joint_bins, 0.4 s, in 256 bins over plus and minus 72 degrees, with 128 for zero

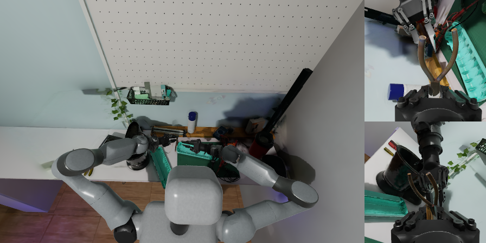R joints 64 19 -97 120 47 8 -20, 468 -13 241, 38 87 -29, 70 -7 71, 19. L joints 90 57 -49 -115 -37 -16 -9, 524 31 217, 49 -75 -45, -40 26 -88, 24. Camera -108 0 1118, 66 0 -75, 2 -100 2

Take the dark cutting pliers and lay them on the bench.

142 132 129 132 111 117 101 57 103 111 146 127 149 119 143 0
